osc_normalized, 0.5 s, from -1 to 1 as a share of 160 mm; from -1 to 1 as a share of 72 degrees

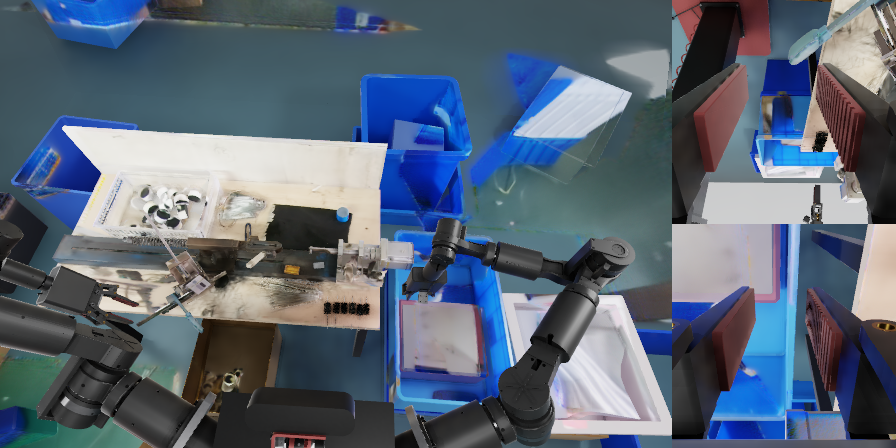R 395 -289 134, 11 0 -99, 0 100 0, 32. L 241 536 260, 0 -54 -84, 100 2 -1, 42. Camera -89 -45 1320, 53 2 -85, 6 -100 2

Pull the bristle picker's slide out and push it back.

[0.000, 0.000, 0.000, 0.000, 0.000, 0.000, 0.26, 0.051, 0.376, -0.729, 0.014, 0.004, 0.456, -0.04]
